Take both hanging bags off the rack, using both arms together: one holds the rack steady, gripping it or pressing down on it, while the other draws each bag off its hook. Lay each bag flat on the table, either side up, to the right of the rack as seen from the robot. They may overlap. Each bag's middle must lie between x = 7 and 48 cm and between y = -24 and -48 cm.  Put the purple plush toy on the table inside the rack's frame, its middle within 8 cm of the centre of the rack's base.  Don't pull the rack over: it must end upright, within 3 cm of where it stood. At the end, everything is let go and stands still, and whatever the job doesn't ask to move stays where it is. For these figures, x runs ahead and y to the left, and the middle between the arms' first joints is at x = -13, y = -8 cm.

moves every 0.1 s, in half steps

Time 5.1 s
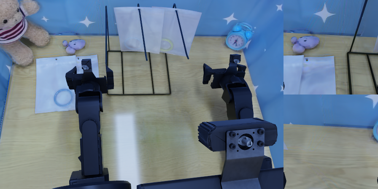C565 R588670364491540591599496512099e612678250 L472666350489535593599499512100e475679233

R494498501500496500482 L500496500501502494460
R484498500498492502481 L504492499501504490460
R478494501498490504490 L500484496504506484460
R475492503498486502500 L500478496504508480478
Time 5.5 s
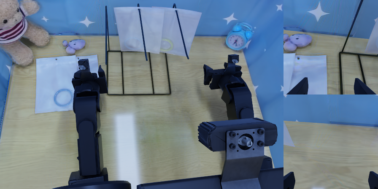C565 R585671363485542589598498518079e613678250 L474665350496535594599488509046e475679233

R467488508500484504500 L495470495505508478494
R466484512501484504500 L495464495507508475500
R461486509499480506500 L490458499507508475500
R461492507500480504500 L496456500505512472500
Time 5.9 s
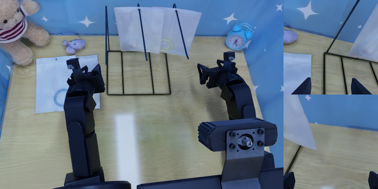C565 R577669364472541587595502530079e615677253 L475661349511533594594465501042e474679233

R463494510500480504500 L492454499503512472500
R455496509499478506500 L492454499503512472500
R456494513501478504500 L492454499503512472500
R454496511503476506500 L494454497502512470500
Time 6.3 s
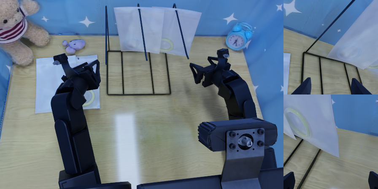C565 R568667364456539581589506546079e618677258 L475655348528528592581442492042e473678236

R456496513503476506500 L494456499500512470500
R456498513503476506500 L496454500500514470500
R456496517507476507500 L496456500497514471500
R456498517507478507500 L494460501497514471500
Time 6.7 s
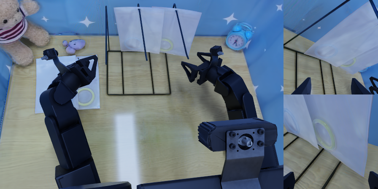C565 R559665365440531573579508561079e620675264 L476647348545522587563423487042e472678241

R458502517507478507500 L498460502497516471500
R454500516509476509500 L496466503493514471500
R457504521509478507500 L498468504494514469500
R457504523509480507500 L500468504494516469500e471490525
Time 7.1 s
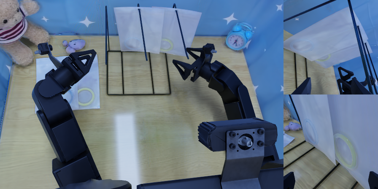C565 R549663367426520564566507575079e621674271 L477640347560512579539409484042e471677247

R457504525511480509500 L503472506491516471500e461488521
R459504525511482509500 L499480506489518476500
R477510521504492502500 L505484507496512485500
R482510518504494500500 L503488508497508488500e473490509
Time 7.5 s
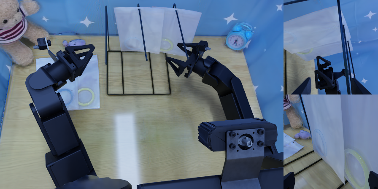C565 R543663370418511557558505582079e620672278 L477636348569504573521403485042e466676251

R474504513509490505500 L507490505492512483500e467488504
R474504517507490505500 L503498504491512489500
R482504516 L503492506497508492500
R484504512502496500500 L505494507497506492500e477490505
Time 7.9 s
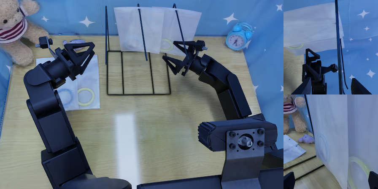C565 R540663372415505553553503585079e619671282 L478634348573500568510401489042e463675252

R483502510506496503500 L507494507495508489500e471488503
R480500514506496503500 L505502507493510495500
R478502511504494502500 L505496507495510491500
R476500511503494504500 L509492509495510489500
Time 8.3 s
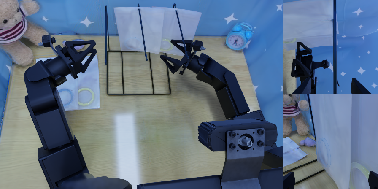C565 R537663373414501550550500586079e619670284 L479634349576497564502400492042e460673253

R483500510 L507496507497506494500
R489502507 L505498505e480492498
R492500503 L504500502e481494494
R492498503 L500508498
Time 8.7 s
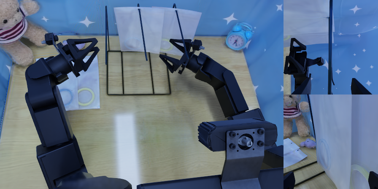C565 R537663374413500550550501587079e618670286 L481632350578495562499400493042e459673254

R492498503 L500506500
R492498503 L498506500
R492498503 L500504500
R496500501 L498504500
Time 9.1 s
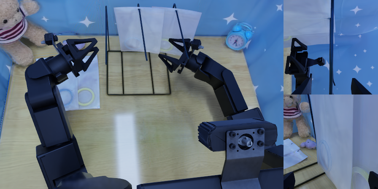C565 R536663374413500550550501587079e617669287 L480633350578495563499400493042e458673254

hold
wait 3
R483500510500496500500 L511502509500500500494
R468502518500492500500 L522502517500500500494
R461500523500492500500 L532502522
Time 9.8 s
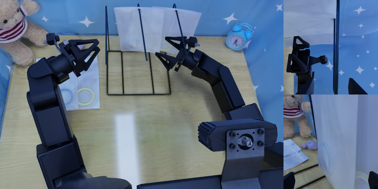C565 R532663377411500547547500589079e615668290 L482635351578498563501400494036e458672254

R468502518500494500500 L532496522
R474506513498494500500 L532492522
R481506510 L522494517
R483504506500498500481 L519494512
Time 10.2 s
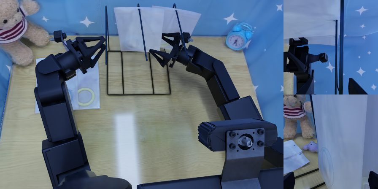C565 R527663379410500544544500590075e612667295 L486635354578497563501400494036e460673257

R484502500500500500481 L517492512
R484502498498500500490 L519492512
R484500498 L517492512
R486500500 L517492512
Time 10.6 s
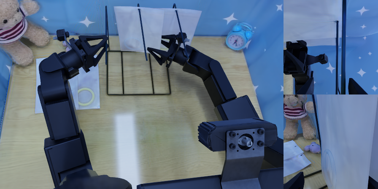C565 R524664379410500543543500590059e610667296 L488635356578497563501400494036e461673258

R488500501 L517492512
R492498501 L513490508502500498486
L509492505502500498486
L508490503504500499493
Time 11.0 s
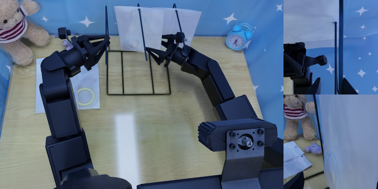C565 R522664379410500543543500590059e609667296 L488634357578497563501400493022e462673259

L508496501
L508498501
L508498501
L504498500500500498478
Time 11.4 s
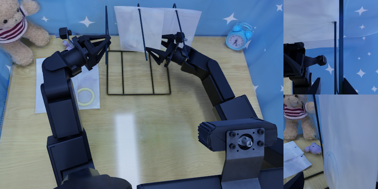C565 R522664379410500543543500590059e609667296 L489634357578496563501400492016e462673260

L502498500500500500478
L502506502496500500491
L502510500
L500510500
L500510500
L500510500
L500510500
L500510500
L500510500
L500510500
L500510500
L500510500
L502510500
L500510500
L500510500
L500510500
L500510500
L500510500
R502500500500500500495 L500510500
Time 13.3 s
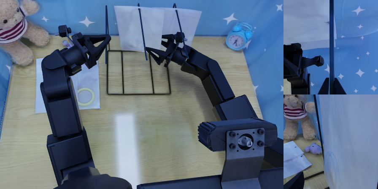C565 R522664379410500543543500590058e609667296 L489632357578495563501400491005e463673261

R500500500500500500495 L500510500
R502500500500500500492 L500510500
R500500500500500500492 L500510500
R500500500500500500492 L500508500
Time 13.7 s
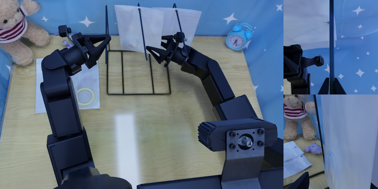C565 R522664379410500543543500590047e609667296 L489632357578495563501400491005e463673261

R502500500500500500492 L500510500
R500500500500500500492 L500510500
R500500500500500500492 L500510500
R500500500500500500492 L500510500
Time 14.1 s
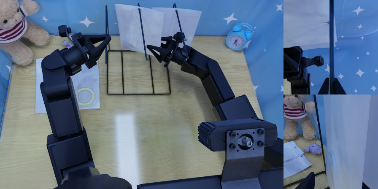C565 R522664379410500543543500590034e609667296 L489632357578495563501400491005e463673261

R500500500500500500492 L500510500
R502500500500500500492 L500510500
R500500500500500500492 L500510500
R500500500500500500492 L500510500
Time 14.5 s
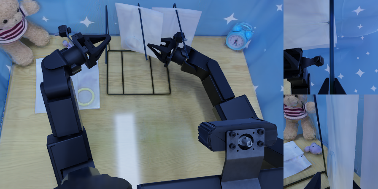C565 R522664379410500543543500590022e609667296 L489632357578495563501400491005e463673261

R500500500500500500492 L500510500
R500500500500500500492 L500510500
R500500500500500500493 L500510500
R500500500500500500495 L500510500
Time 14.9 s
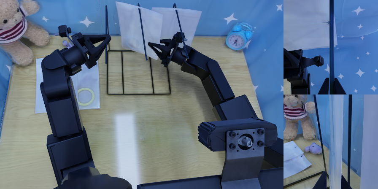C565 R522664379410500543543500590010e609667296 L489632357578495563501400491005e463673261

R500500500500500500495 L500510500
R502502500500500500495 L500510500
L502510500
L502510500
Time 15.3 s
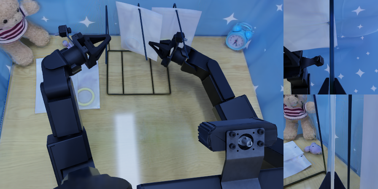C565 R522664379410500543543500590002e609667296 L489632357578495563501400491005e463673261

L502510500
L500510500
R504500486500496500500 L500510500
R507498473500492500500 L500510500
R506500448502490500500 L500510500
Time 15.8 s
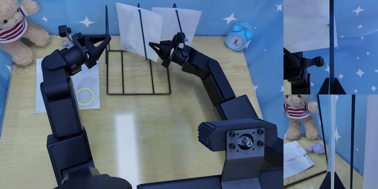C565 R523663377409501541541501591001e610667295 L489632357578495563501400491005e463673261

R511500431502490500500 L500510500
R510504419500488502500 L500510500
R512500421502488500500 L500510500
R511498423504488500500 L500510500
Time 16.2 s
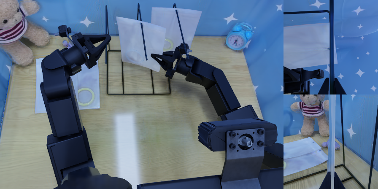C565 R525665365406501534534501594001e614670288 L489632357578495563501400491005e463673261

R512500421504488500500 L500510500
R512500421502490500500 L500510500
R510500421500488500500 L500510500
R510498415494492499500 L500510500
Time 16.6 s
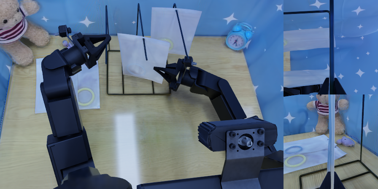C565 R527665352404501528528502596001e619672279 L489632357578495563501400491005e463673261

R510496415486496498500 L500510500
R508494416488498501500 L500510500
R509494429490498499500 L500510500
R511492431486498496500 L500510500
